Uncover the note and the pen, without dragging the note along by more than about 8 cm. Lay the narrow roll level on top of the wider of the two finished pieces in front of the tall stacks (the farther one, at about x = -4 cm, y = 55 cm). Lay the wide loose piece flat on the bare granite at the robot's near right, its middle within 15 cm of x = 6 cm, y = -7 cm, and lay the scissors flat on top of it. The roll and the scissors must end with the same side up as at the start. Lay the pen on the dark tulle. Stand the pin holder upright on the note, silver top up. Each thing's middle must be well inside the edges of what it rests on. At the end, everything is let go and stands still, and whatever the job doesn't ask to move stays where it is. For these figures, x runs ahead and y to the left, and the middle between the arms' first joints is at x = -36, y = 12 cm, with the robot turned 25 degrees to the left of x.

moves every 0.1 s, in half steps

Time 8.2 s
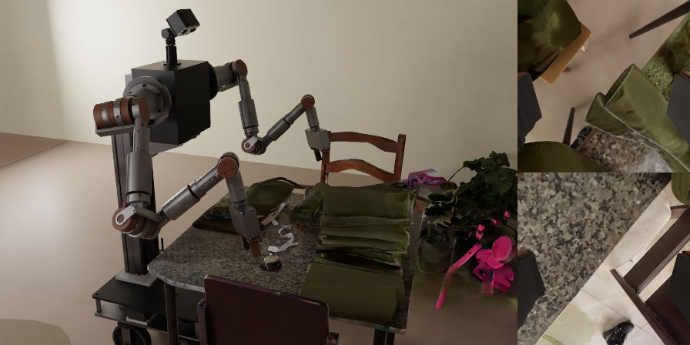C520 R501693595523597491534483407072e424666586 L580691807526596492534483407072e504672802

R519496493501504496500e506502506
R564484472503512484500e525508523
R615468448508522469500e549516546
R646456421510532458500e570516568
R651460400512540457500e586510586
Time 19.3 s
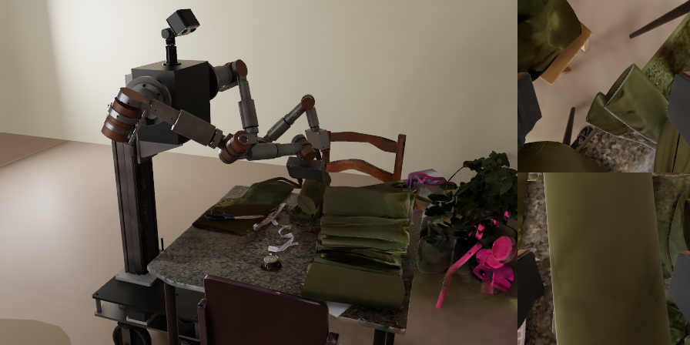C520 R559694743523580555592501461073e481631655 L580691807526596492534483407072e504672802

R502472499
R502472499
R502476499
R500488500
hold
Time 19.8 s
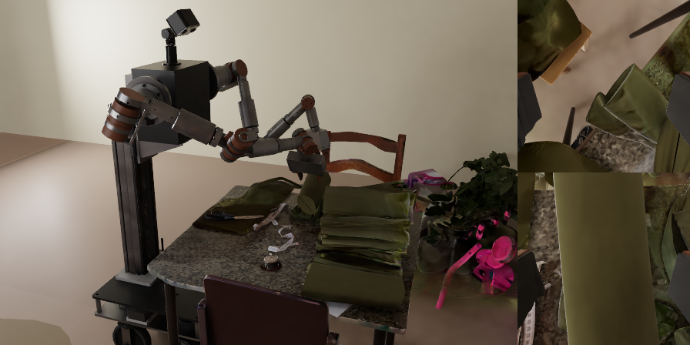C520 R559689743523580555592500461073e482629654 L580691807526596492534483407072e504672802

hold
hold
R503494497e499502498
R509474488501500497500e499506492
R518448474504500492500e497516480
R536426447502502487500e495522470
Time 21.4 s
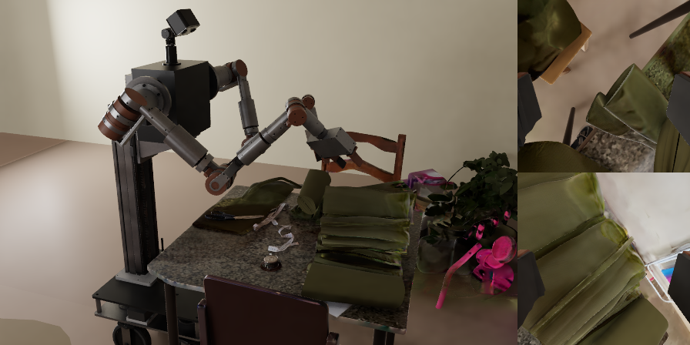C520 R583640650569571516554465424073e478642631 L580691807526596492534483407072e504672802

R500500494
hold
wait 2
R512520468505514502500e497504499
R535578381521548511500e493512498
R541656289537584521500e487522494
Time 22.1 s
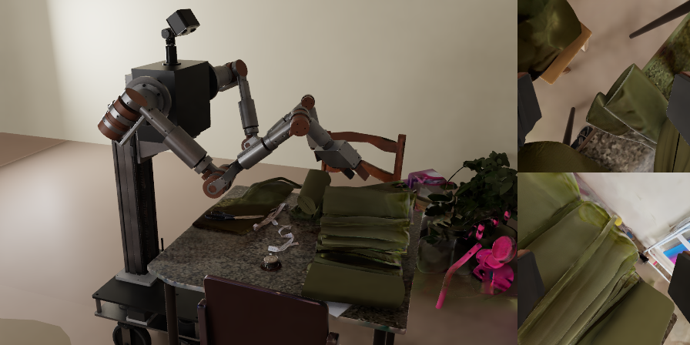C520 R587647638569572509541472413073e477643631 L580691807526596492534483407072e504672802

R504724247541604525500e482530492
R456752267536598528500e479532490
R423738324527580526500e481528490
R435654402514548516500e487518494
R469562469506516506500e493508498
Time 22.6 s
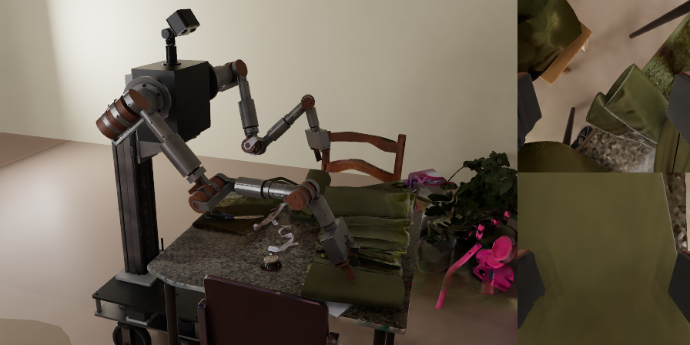C520 R578705586547587484468501405073e473651629 L580691807526596492534483407072e504672802

R494512496
hold
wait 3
R500512500
R500524500500502500500
R499528498
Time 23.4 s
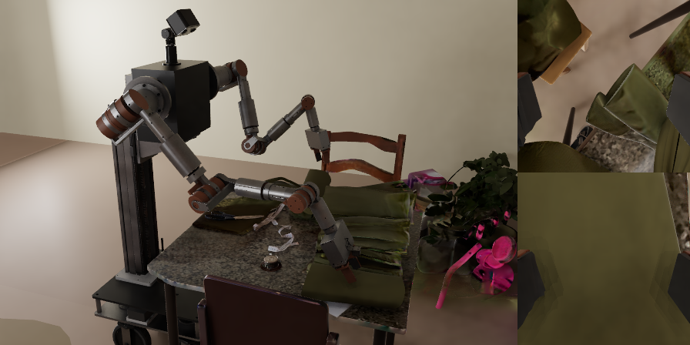C520 R579707585548586484466501406073e473651629 L580691807526596492534483407072e504672802

R500526500
R498526501500502500500
R498528501
R498530501501502502500
R499526498
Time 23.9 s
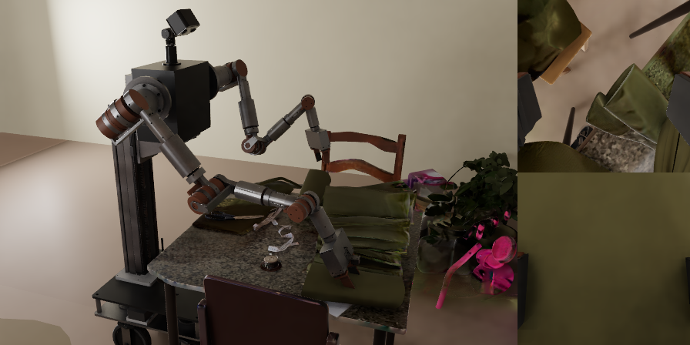C520 R578715586547587483465501406073e472651628 L580691807526596492534483407072e504672802

R500516500
R500512500
R500506500500502500460
R498502501500502500460
R500500500500500500460
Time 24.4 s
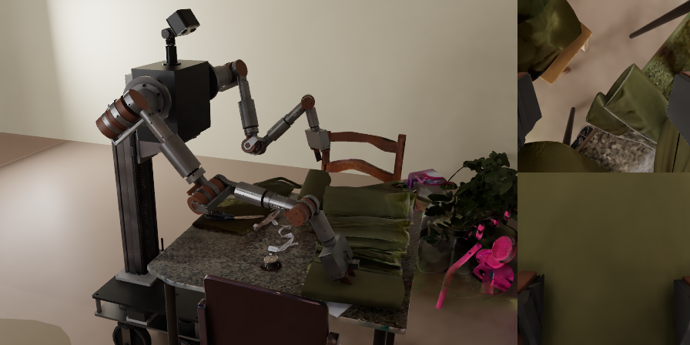C520 R578717585547587483464501407043e472651628 L580691807526596492534483407072e504672802

R500500500500500500460
R500500500500500500460
R500500500500500500460
R500488500
R500476500
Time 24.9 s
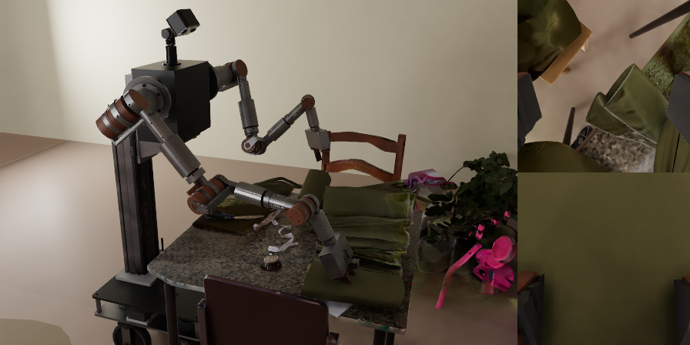C520 R578716585547587483464501407043e472651628 L580691807526596492534483407072e504672802

R500472500
R500474500
R502472499
R502472499
R500472500
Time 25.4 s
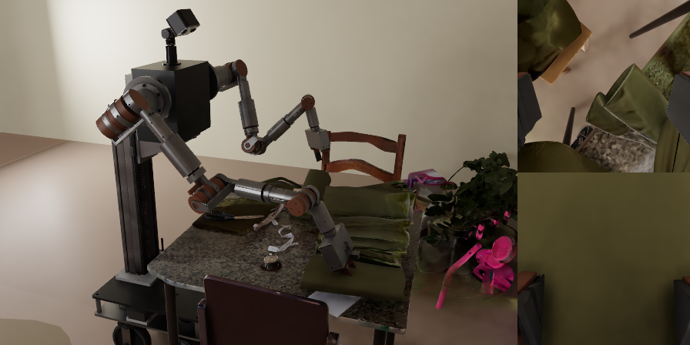C520 R577709585546587483464501407043e473651629 L580691807526596492534483407072e504672802

R500478500
R502490499
hold
hold
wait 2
R499496496e497504497
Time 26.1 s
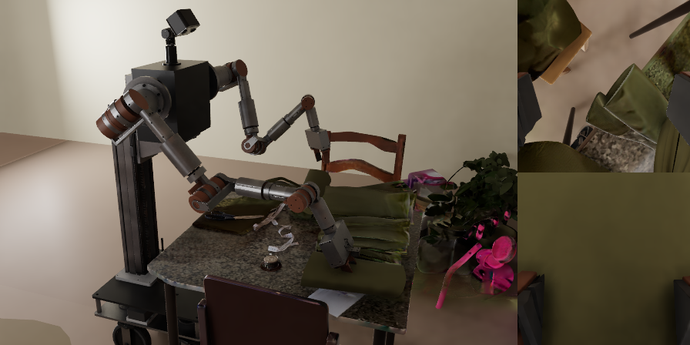C520 R578706585547587483464501407043e472651628 L580691807526596492534483407072e504672802

R495486487499498496490e490512491
R492470477499496492490e479522482
R489454474498494488490e470528470
R482444479497490486490e460536461
R478432491496484484490e452538456
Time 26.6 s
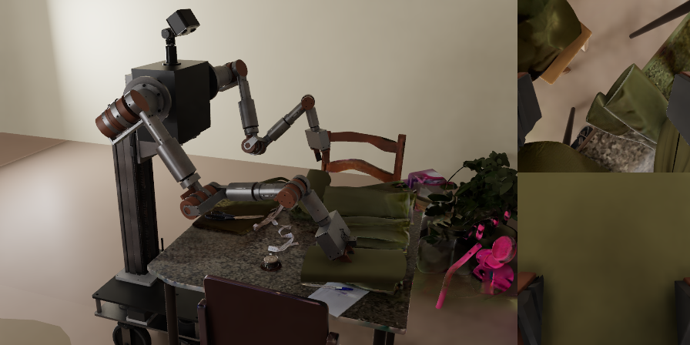C520 R575693581557581486470504405043e466657622 L580691807526596492534483407072e504672802

R469430509494476483490e444540452
R460426536492468484490e437540449
R449430563491462486490e433536445
R434442594490454489490e427532446
R418454615487448492490e428526448
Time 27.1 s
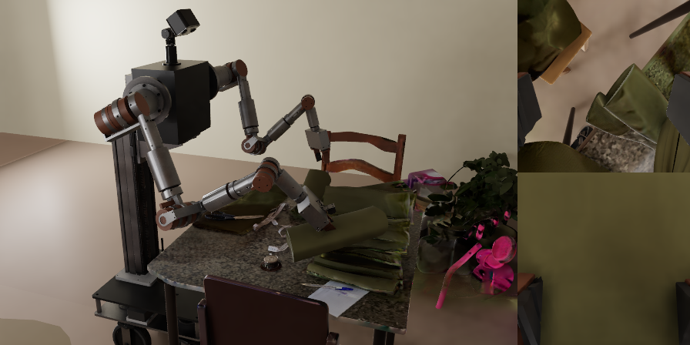C520 R564675595569572501502500400043e451666609 L580691807526596492534483407072e504672802

R402474629487444498490e430520449
R388488632488442502490e434514452
R381502624489446504490e438510459
R383510611491450505490e444506463
R391514593492456507490e452504468
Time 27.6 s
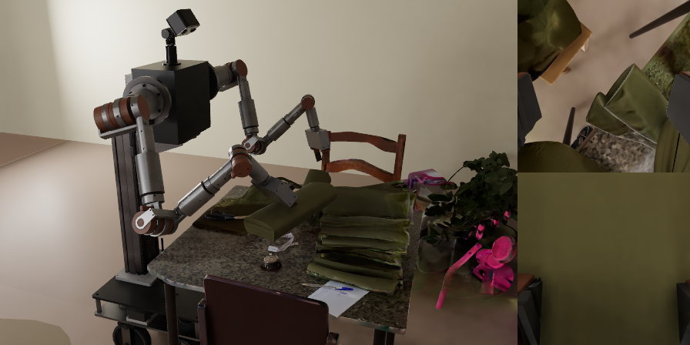C520 R532672632559575530555490417043e433669597 L580691807526596492534483407072e504672802

R416512562493470505490e467502478
R447508536497482503490e478502487
R479506512499492503490e492500495
hold
hold
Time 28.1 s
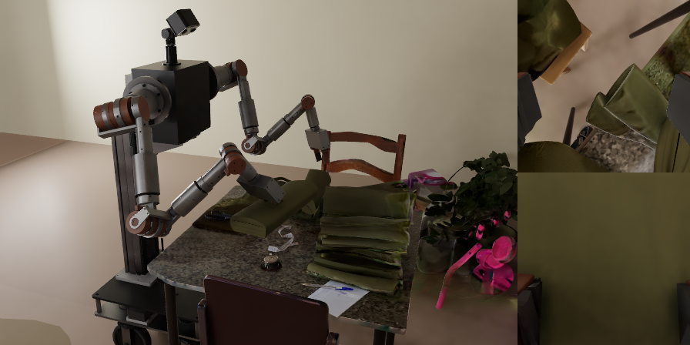C520 R522674639553577535565489425043e428669593 L580691807526596492534483407072e504672802

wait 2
R493510505498496501490e490498491
R473536514494484500490e470488464
R444570522489470504490e444472435
R408600523489462510490e428454413
R376616517491460516490e418436402
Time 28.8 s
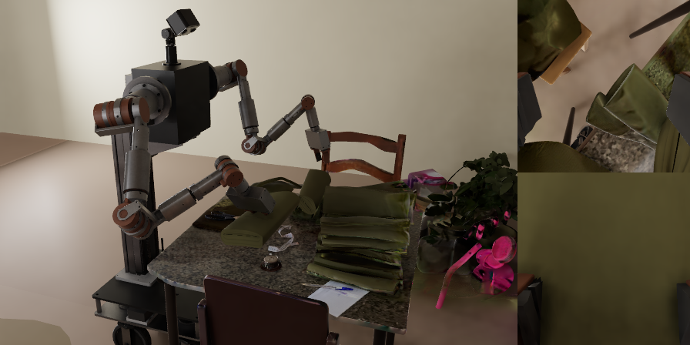C520 R508690645542581542581487443043e417662580 L580691807526596492534483407072e504672802

R358614507492464520490e422424409
R356600497497472522490e433420422
R376578486499482520490e448428438
R419546487498490513490e471454466
R466518493498496507490e489482487
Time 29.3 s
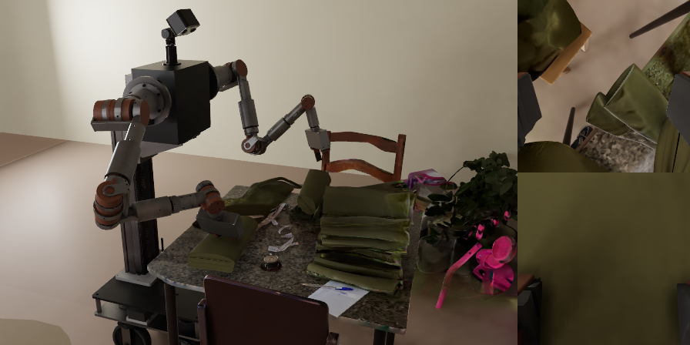C520 R479710644521586546592500460043e403646563 L580691807526596492534483407072e504672802

R493504498
hold
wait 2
R500512500
R500524500
R500528500
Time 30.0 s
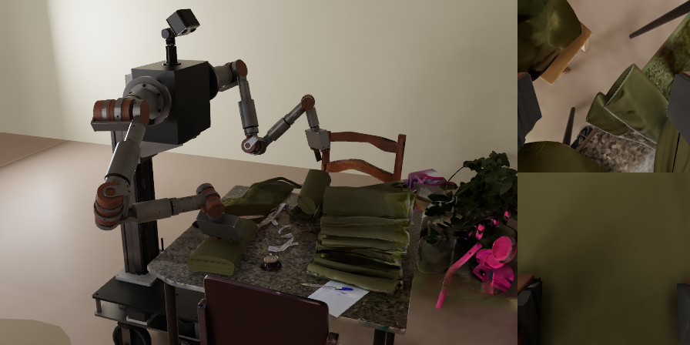C520 R479713644520586546592500461043e402647564 L580691807526596492534483407072e504672802

R498528501
R498526501
R498518501
R501510502
R501506502500500500531e503494497
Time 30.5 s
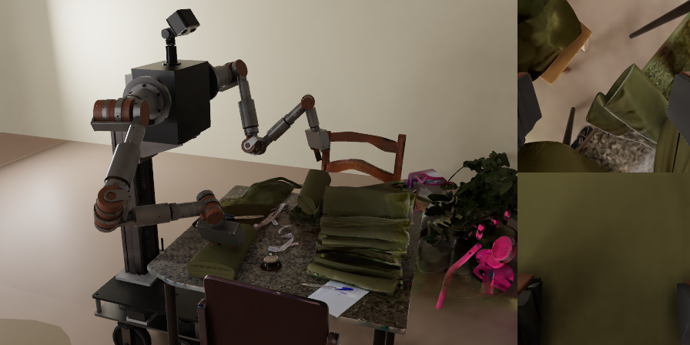C520 R479718644520586546592500461047e401649566 L580691807526596492534483407072e504672802

R498502501502500499531e502492495
R497502499500500500522
hold
hold
hold
R500488500
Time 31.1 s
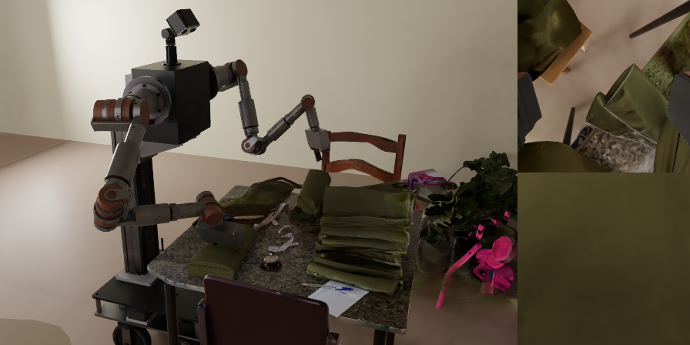C520 R479718644520586546592500460073e401648565 L580691807526596492534483407072e504672802

R500476500
R500472500
R502472499
R502476499
R500476500
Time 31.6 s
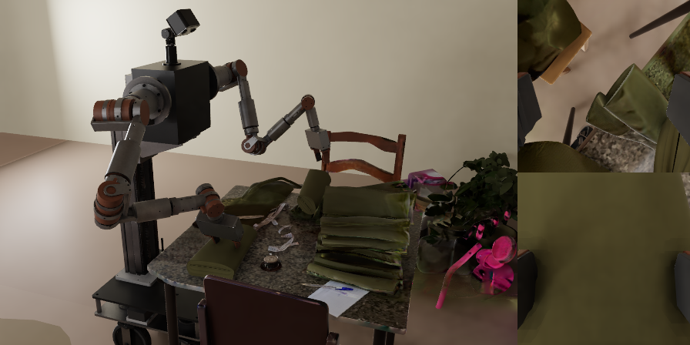C520 R478711644520586546592500460073e403645563 L580691807526596492534483407072e504672802

R500474500e512474485
R502472499e514472484
R501472497
R502476499
R502476499500500500468
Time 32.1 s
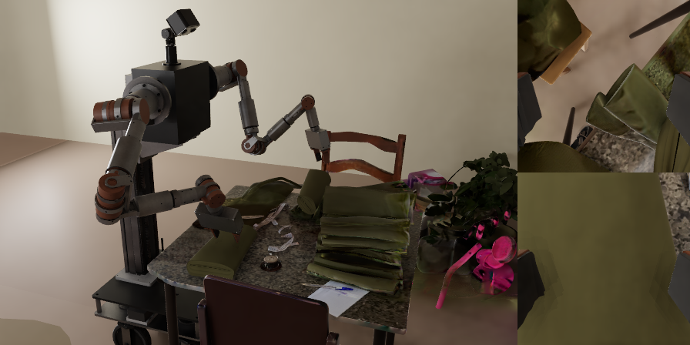C520 R478705644520586546592500460073e405641560 L580691807526596492534483407072e504672802

R502472499500500500468
R500480500500500500487
R500492500
Re504490494
Re502490495
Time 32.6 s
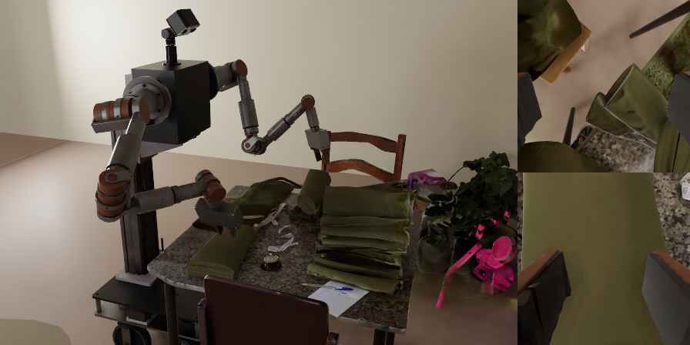C520 R478701644520586547592500461042e406638559 L580691807526596492534483407072e504672802

hold
hold
hold
R509502495499502498500e503500501
R534506481497508499500e508506505
R566510465495518498500e521516511
